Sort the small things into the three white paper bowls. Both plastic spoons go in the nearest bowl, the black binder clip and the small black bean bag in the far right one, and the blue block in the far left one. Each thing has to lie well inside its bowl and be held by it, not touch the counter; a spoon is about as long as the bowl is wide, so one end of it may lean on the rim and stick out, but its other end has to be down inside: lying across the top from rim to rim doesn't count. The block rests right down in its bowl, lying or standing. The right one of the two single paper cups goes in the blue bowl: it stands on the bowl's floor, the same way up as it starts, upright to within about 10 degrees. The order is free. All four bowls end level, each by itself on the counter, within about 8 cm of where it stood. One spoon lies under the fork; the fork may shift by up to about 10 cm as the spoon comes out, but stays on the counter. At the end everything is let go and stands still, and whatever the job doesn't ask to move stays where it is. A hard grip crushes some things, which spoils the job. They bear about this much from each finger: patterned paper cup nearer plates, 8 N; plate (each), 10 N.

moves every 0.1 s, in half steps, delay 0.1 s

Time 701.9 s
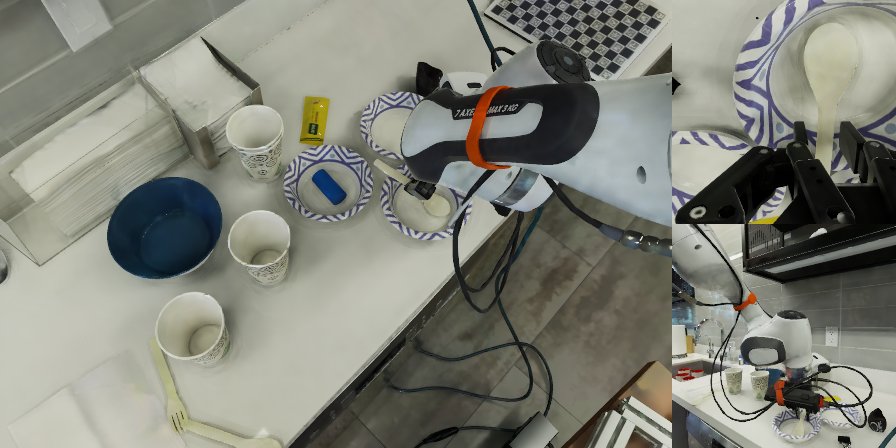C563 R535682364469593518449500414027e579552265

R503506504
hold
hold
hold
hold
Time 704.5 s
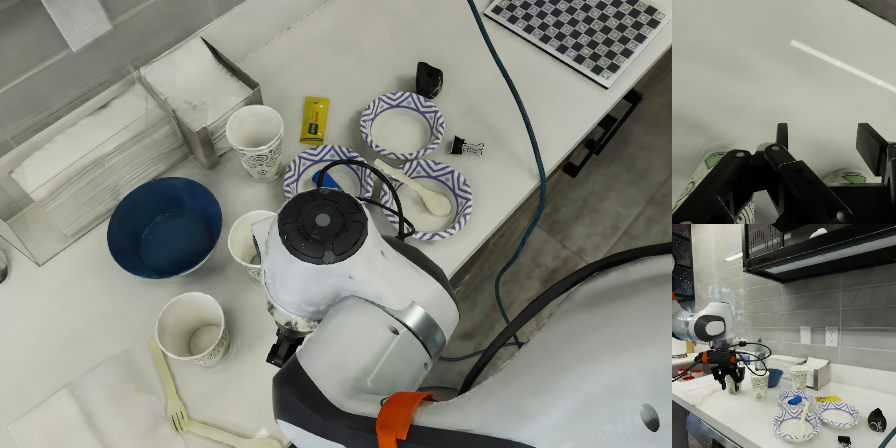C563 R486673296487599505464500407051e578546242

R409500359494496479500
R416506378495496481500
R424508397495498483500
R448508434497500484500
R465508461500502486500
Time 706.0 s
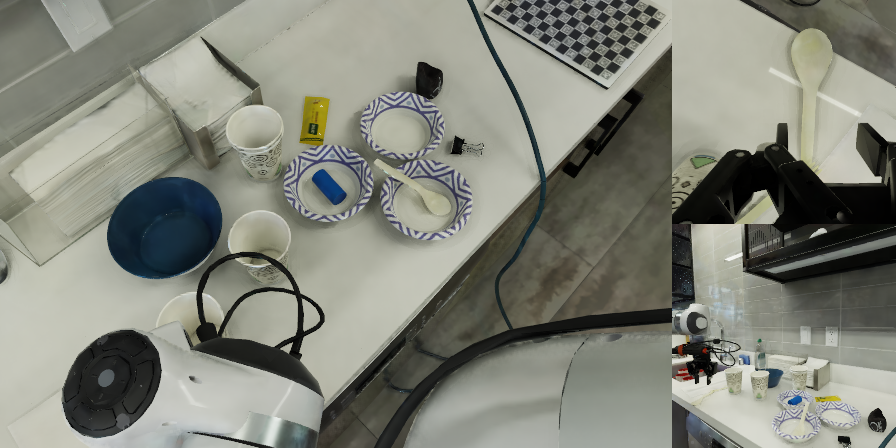C563 R466673265500600500469500405051e567549243

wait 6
R498516498
R496532501
R494560501
R490586502
R492586499
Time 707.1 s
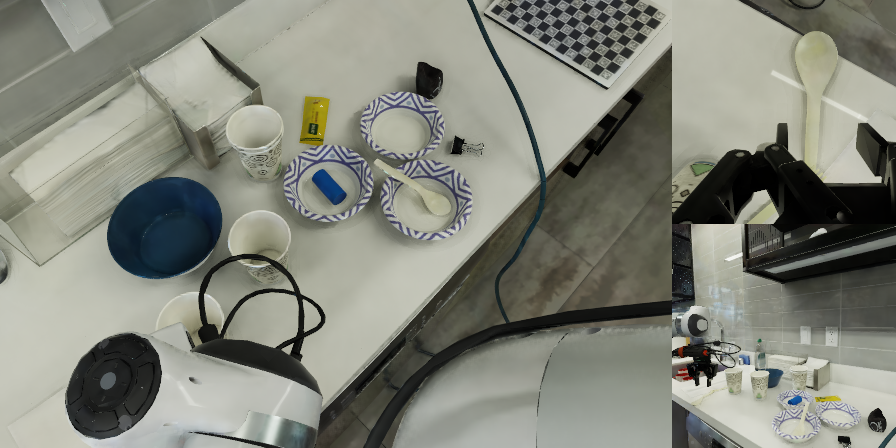C563 R466677266501600500469501405051e565550245

R496580499
R500558500
R504540501
R505522503
R505512503
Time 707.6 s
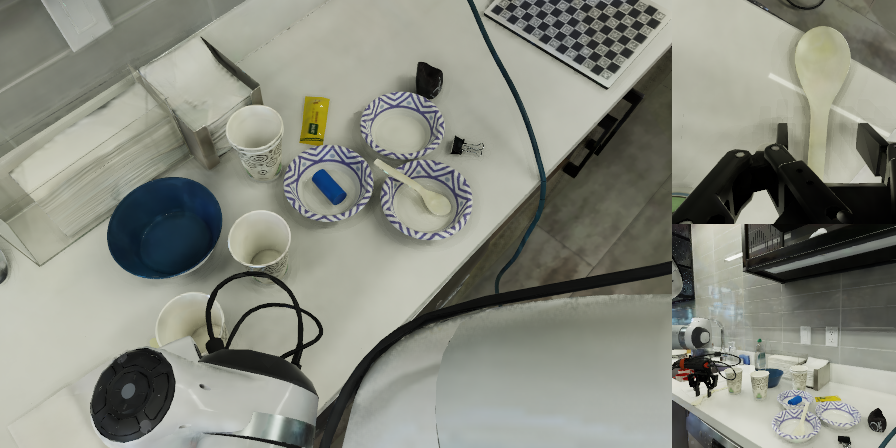C563 R466688265501600499469500405051e559553250

R503508504
R503506504
R503506504503502504460
R504506501502502502460
R504504499502500502460
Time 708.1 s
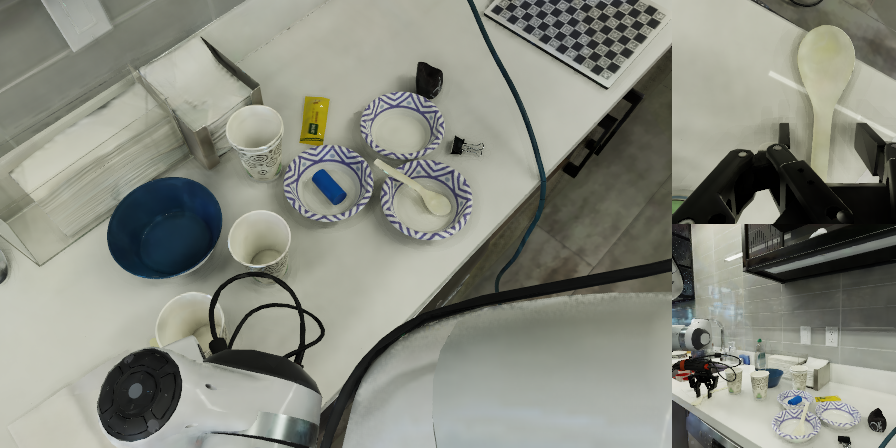C563 R466689266500600500469500405044e558553250

R502500498500500500462
R501500496500500500471
R503500495500500500480
R503502495500500500489
R503500495500500498489
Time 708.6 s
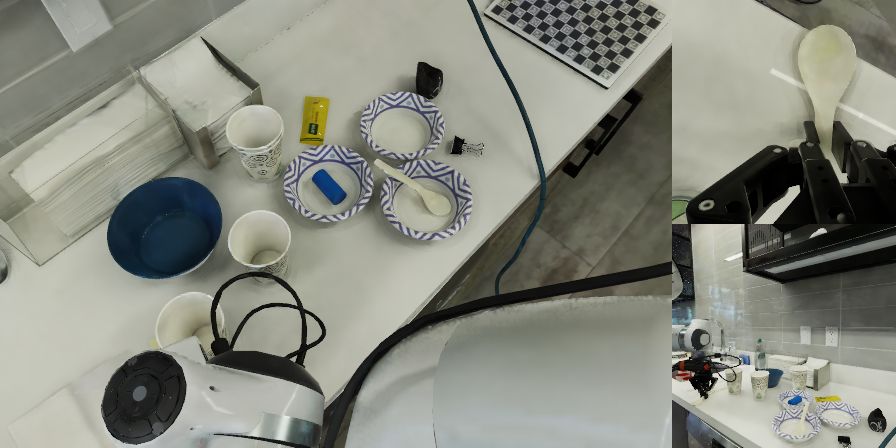C563 R466689266500600500469500405012e558553250

R504500497500500498489
R504500497
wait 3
R513494496
R525486492
R538474487
R548462484
R542436487
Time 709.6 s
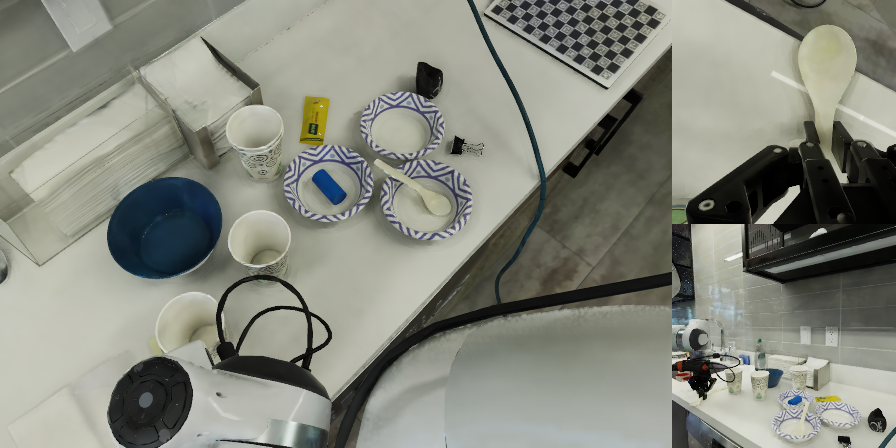C563 R469689265501600501468501405012e560552248

R532412488
R521414494
R514426498
R510452498
R506472499
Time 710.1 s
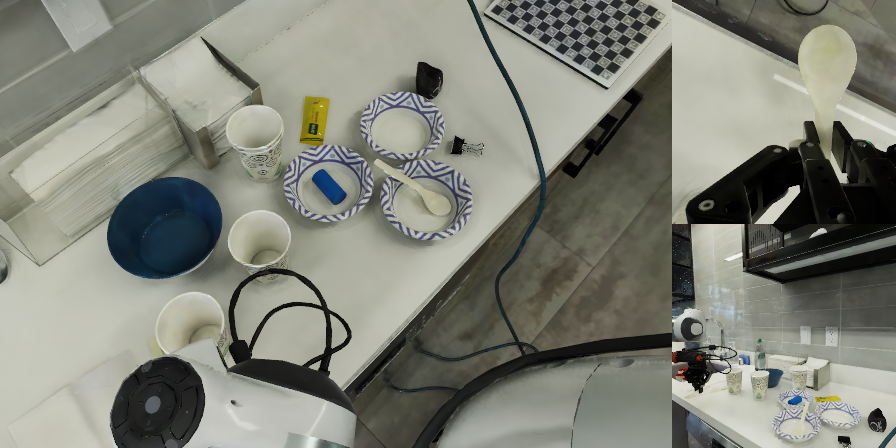C563 R473678263501600501467502406012e569548242

R502486498
R500490498
R498488498
R496488501
R496490503
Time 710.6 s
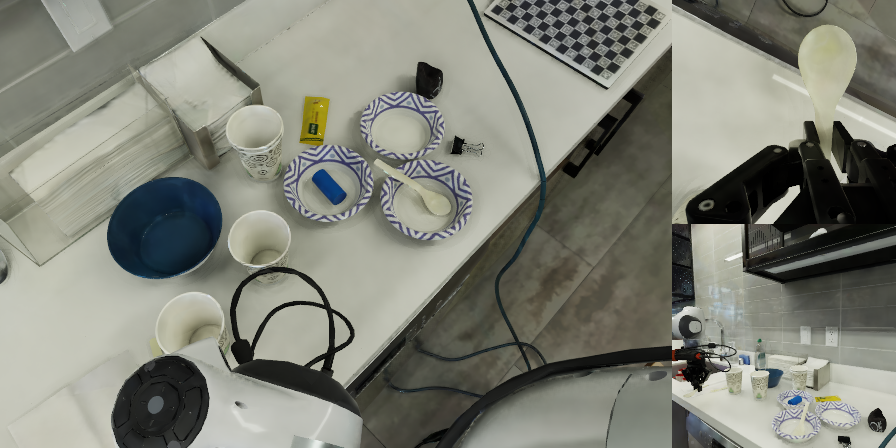C563 R474677263501600501468501405012e571547240

R496492503
R496496503
hold
hold
hold
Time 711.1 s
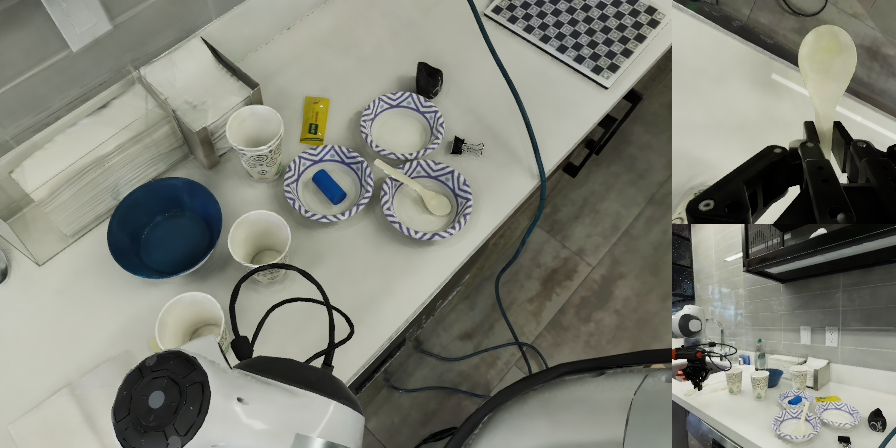C563 R474675263500600501469501405012e571547240

hold
hold
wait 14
R513498514500502502490
R523496530501504504490
R550494567503506508490
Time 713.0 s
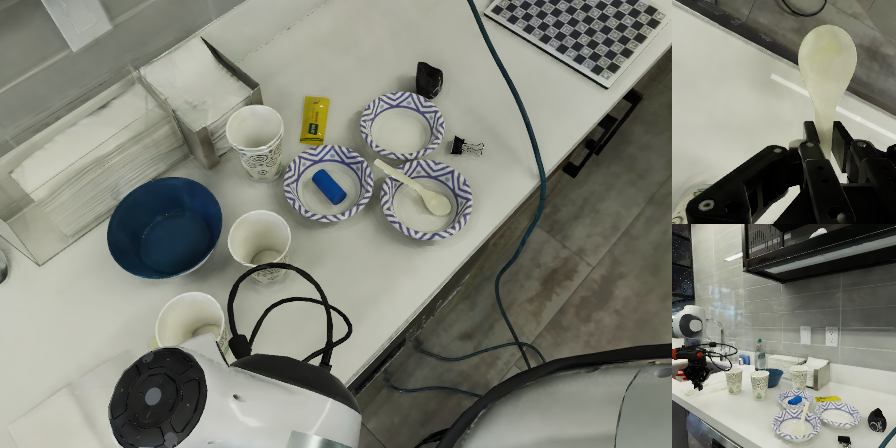C563 R474676264501600500468500405012e571547240

R575490597506508511490
R603486628509510515490
R622482645511510516490
R630478652513510518490
R630476652514510520490
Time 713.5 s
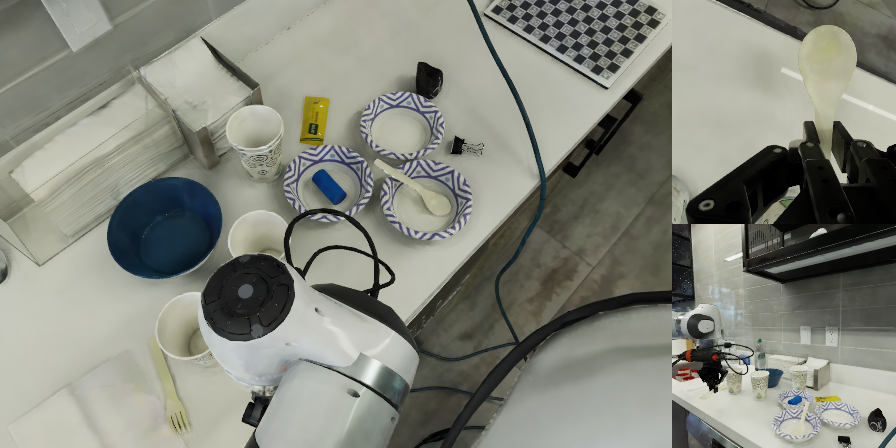C563 R486675285496600501462500408012e577546240

R625478651514512520490
R621478650514512522490
R615480651514512522490
R610482654514514522490
R602482657512514522490
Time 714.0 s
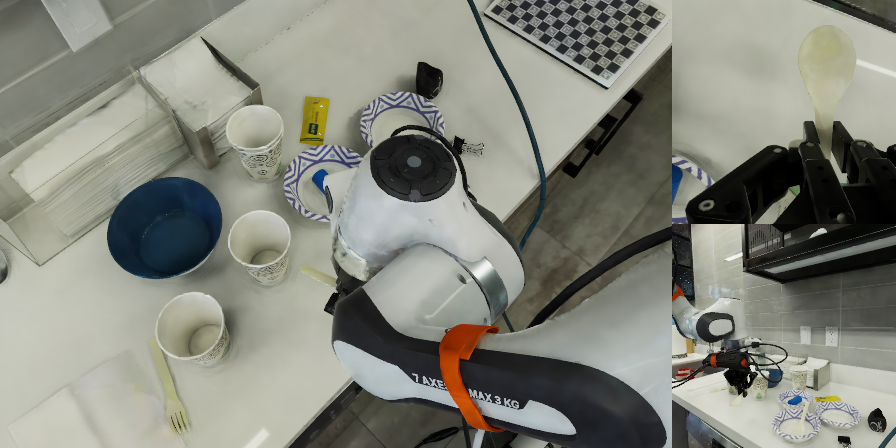C563 R508672316485599508453500412012e585544240

R594484660512514522490
R583488666512512520490
R576494674511510518490
R560524650508508513490
R546550624508506511490
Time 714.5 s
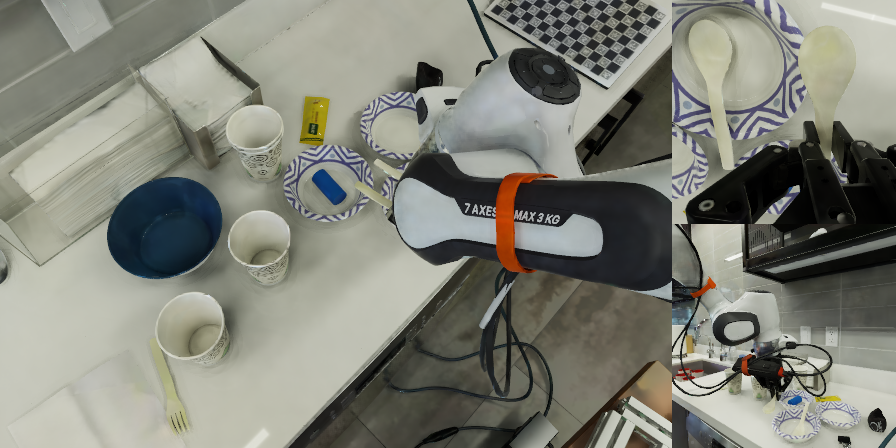C563 R526668345473595515445497416012e586545247

R524570579507504505490
R510576547506502501490
R502562526
R501544518
R500522512506500499490
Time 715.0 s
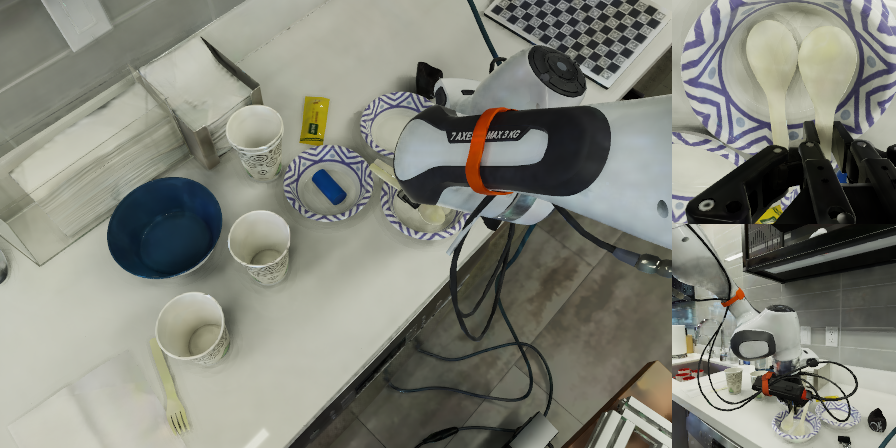C563 R531679356469594516443496418012e580549259

R503508508506500499490
R505502507506500499515
R505498507506500499515
R505498507506500499515
R505498507506500499506
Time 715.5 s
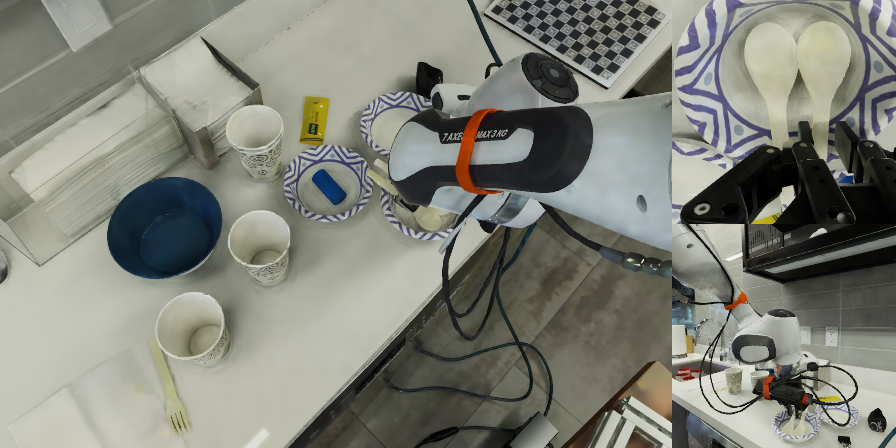C563 R530681357469594516443496418024e578550261

R505500507506500499500
R505500503
R504502501
R504504497
R503504495
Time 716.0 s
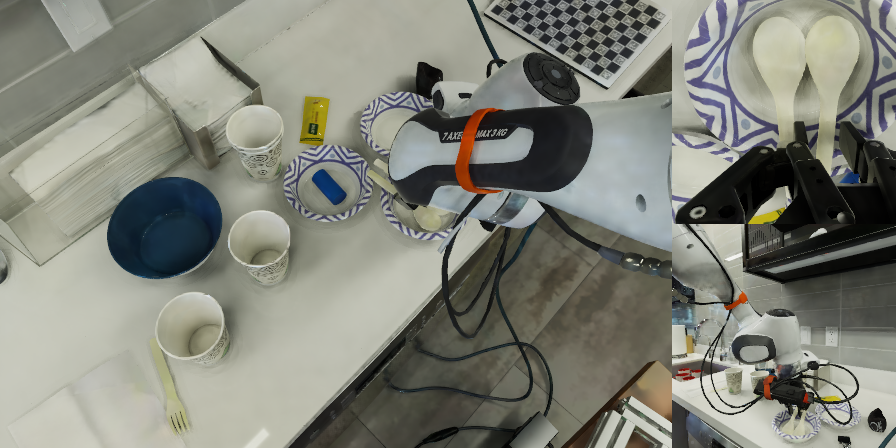C563 R531681358470593518443498418027e578550261

R503504493
R503502495
hold
hold
hold
